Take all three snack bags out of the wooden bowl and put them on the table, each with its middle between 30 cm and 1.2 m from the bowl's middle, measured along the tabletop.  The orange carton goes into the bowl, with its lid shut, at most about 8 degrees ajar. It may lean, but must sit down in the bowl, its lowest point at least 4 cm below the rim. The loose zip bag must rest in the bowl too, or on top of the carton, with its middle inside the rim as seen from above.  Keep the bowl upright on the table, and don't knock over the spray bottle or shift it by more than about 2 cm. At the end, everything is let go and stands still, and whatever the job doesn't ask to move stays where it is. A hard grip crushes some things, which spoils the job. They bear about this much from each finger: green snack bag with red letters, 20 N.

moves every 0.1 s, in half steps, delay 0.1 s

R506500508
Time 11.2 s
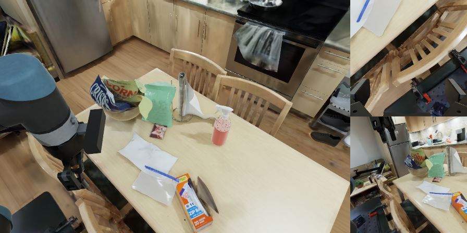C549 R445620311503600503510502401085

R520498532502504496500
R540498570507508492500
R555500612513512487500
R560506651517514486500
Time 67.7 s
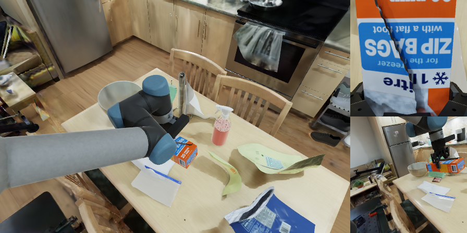C549 R493673368512599496442503418074

R439500721494460492490
R414504730494456492490
R387510731494456492490
R362516723494456492490
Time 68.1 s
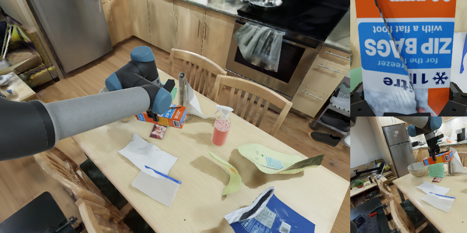C549 R482671409518598496465503406074

R343520705494458492490
R331524683494460492490
R330526656495464491490
R338526627497468492490
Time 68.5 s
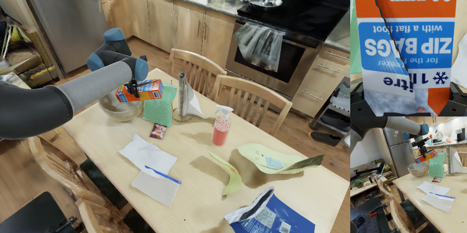C549 R454673446524597499491501400074

R357524597498472494490
R388522568498480497490
R428518538498488497490
R468514515497494500490
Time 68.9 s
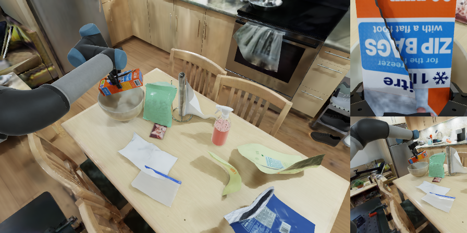C549 R430676463527596503507501400074

R491512502
R498512497
R499510498
R500510497
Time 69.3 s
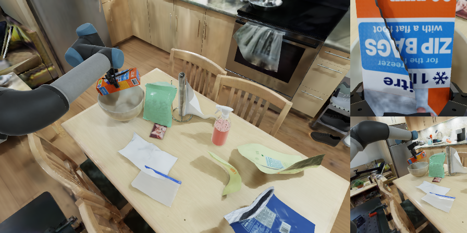C549 R427676464527596503509501400074

R499506498
R499504498
hold
hold
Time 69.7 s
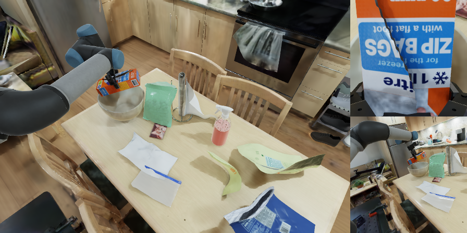C549 R427677464527596502509500400074

R500514500
R500526500
R499534498
R499534498
R499536498
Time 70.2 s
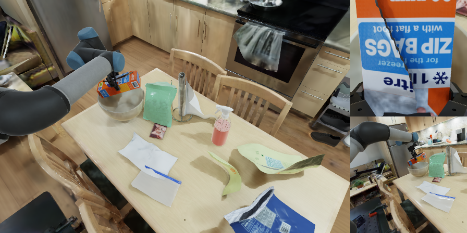C549 R427681464527596502509500400074

R499538498
R499528498
R499528498
R499530498
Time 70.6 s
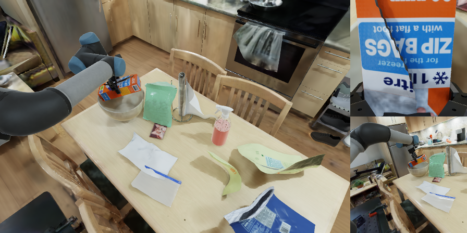C549 R427686463527596502509500400074

R499538498
R499538498
R499538498
R499538498
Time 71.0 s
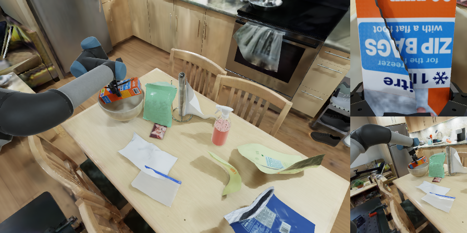C549 R427692463527596503509500400074

R499528498
R499528498
R496530498
R496538498500502500490
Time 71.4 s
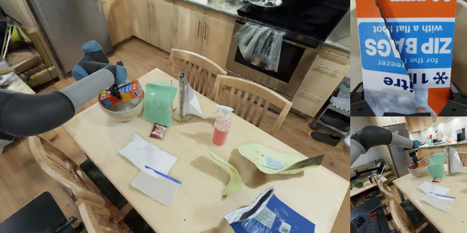C549 R427696463527596503509500400074

R498538497
R499538498
R499538498
R499528498
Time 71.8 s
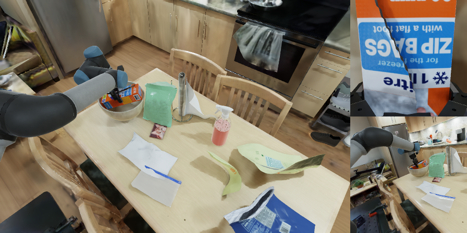C549 R427702463527596502508500400074

R499514498
R499506498
R499504498500500500514
R499504498500500500511
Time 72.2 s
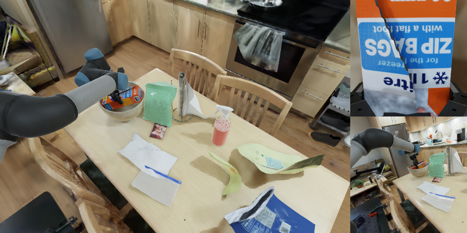C549 R427705463527596502508500400074

R500502500500500500511
R500500500500500500508
hold
hold
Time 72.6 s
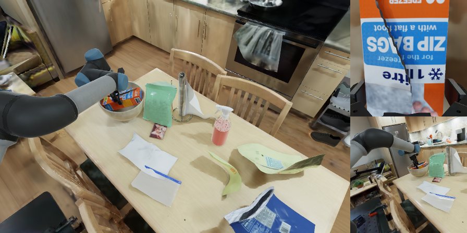C549 R427705463527596502508500400085

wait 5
R487454500
R476410499
R472378494500500500460
R480378488500500500460
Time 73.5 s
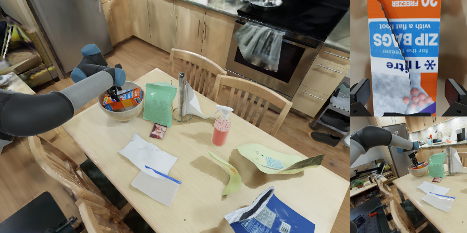C549 R424696462527596502508500400085

R499390463496514508460
R512402440492526516469
R525414419489534521483
R529418414490534520495
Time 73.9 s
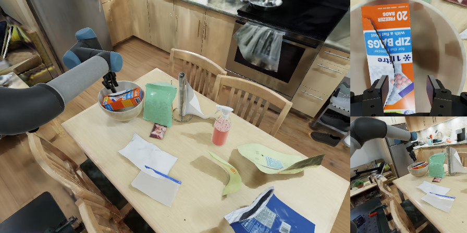C549 R424678455521598496498496400042

R534420410489534519500
R534422410488534520500
R534422410489534521500
R532422408489534521500
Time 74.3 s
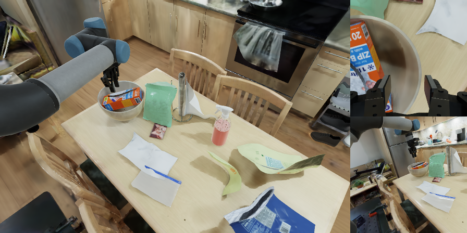C549 R429664439507599486478487403039

R532422408490534520500
R532422408488534520500
R532422408489534521500
R531422410489534521500
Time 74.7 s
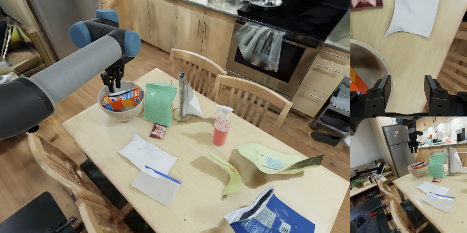C549 R435651423490597479460476411039

R532420411490534520500
R532420411488536520500
R534420410489536521500
R532422411489534521500
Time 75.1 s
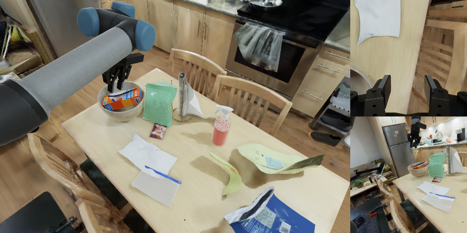C549 R441637406473593475446464424039

R532420411490534520500
R532422411489534519500
R521446443494522512500
R509474475499510506500
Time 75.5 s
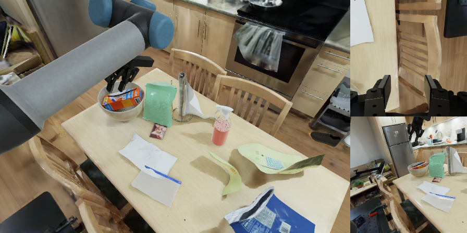C549 R446624391456587476437452439039

R500494500
R500494500
R500494500
R500494500
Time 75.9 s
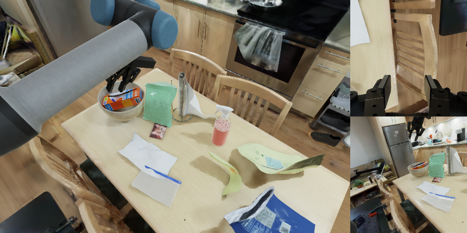C549 R447623389455586477437451440039

hold
hold
R522516498497504502500
R579570497492514509500
R654646483485530517500
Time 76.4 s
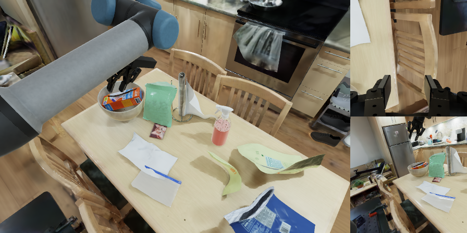C549 R449624389454586477436450442039

R719720458481546525500
R654662463486534518500
R663690436486538521500
R673728400485544527500
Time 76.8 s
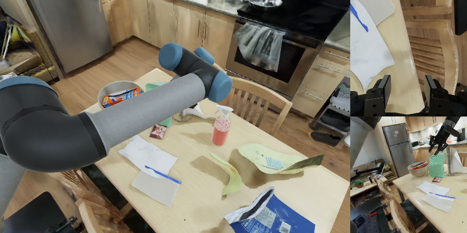C549 R480654383439577482432437462039

R652702409486538524500
R623696394489536524500
R605698382489536524500
R590674394492532522500
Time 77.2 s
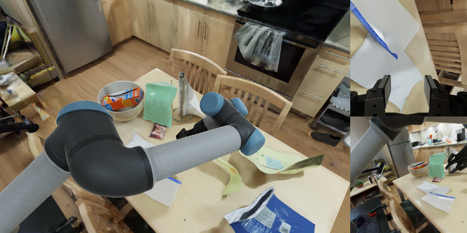C549 R506690366425566492436425484039

R556630416494524515500
R531586443497516510500
R523574451496514508500
R503522488
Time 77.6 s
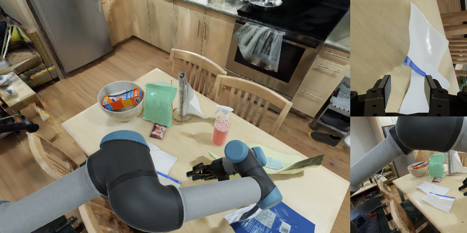C549 R517714350419558503442419496039

R497508500
R500506500
R497506500
R497506500
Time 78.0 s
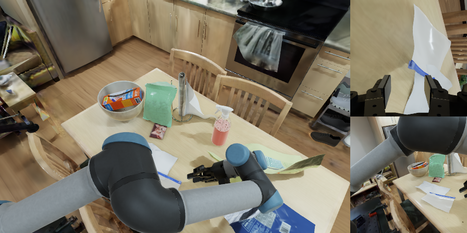C549 R518715349418558503442419497039

R497506500
hold
hold
hold
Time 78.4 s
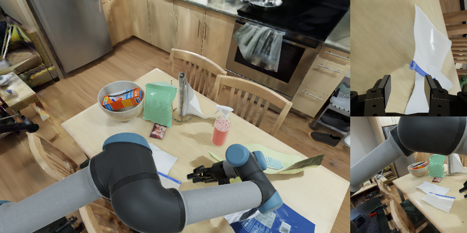C549 R518716349418558503442418497039

hold
R490508500
R480514500
R472518499
R473514501
R473514501
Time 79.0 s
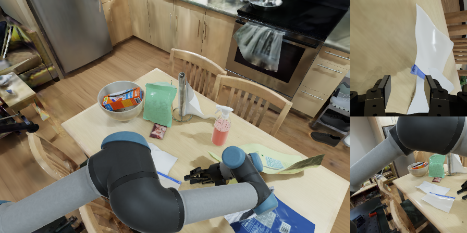C549 R514719349418557503443418498039

R474512503501498502500
R472512504
R478508504
R474504503
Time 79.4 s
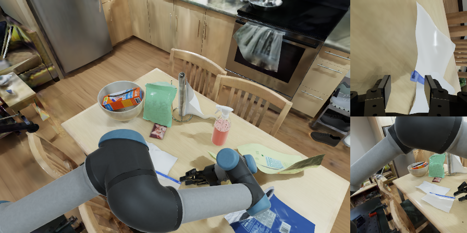C549 R509722349417556503444417497039

R474498503
R467494503
R468494505
R467494503
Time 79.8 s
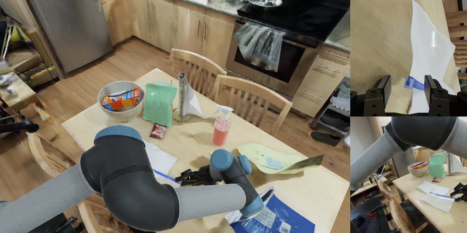C549 R504723349417556503444417497039

R468494505
R480494503
R491494505
R501494502500500497461
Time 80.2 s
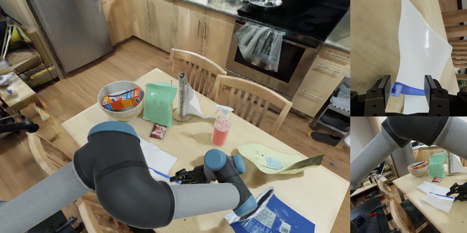C549 R499723350417556503444417497039

R501494502500500497461
R500496500500500500461
R500498500500500500475
R500500500500500500489
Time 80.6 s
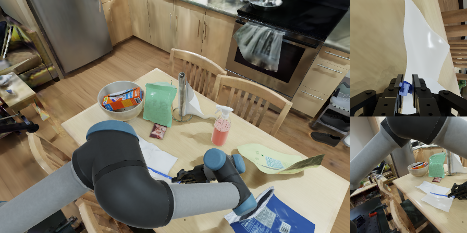C549 R499722350418557503443418497008

R500502500500500500495
R500500500500500500495
R500502500500500500495
hold
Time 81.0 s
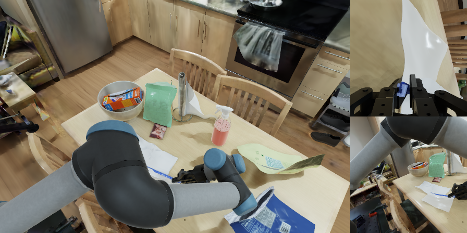C549 R499722350418557503443418497005

hold
hold
hold
R489456499
R479410496
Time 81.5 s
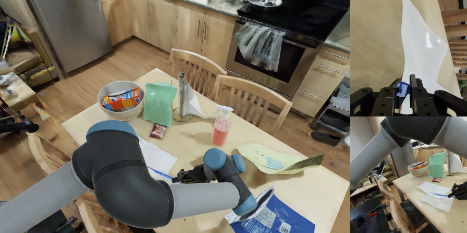C549 R499721350418557503443418497005

R468376495
R463374496
R467376503500504500495
R473376511
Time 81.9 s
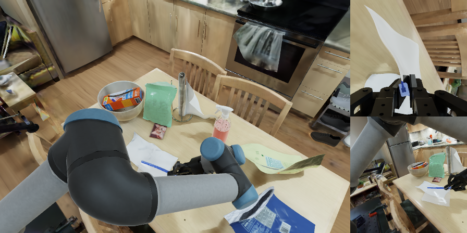C549 R494701349418557503443418497005

R471394538500520503495
R462412558498534504495
R457426575497546505495
R456426577497544505495
